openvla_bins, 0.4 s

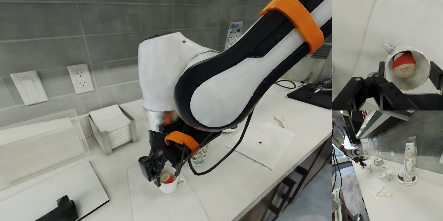R 2 176 434, 4 89 45, -76 32 -57, 63. Camera 447, -3 -88 -48

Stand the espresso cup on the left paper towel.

128 139 133 127 126 128 66
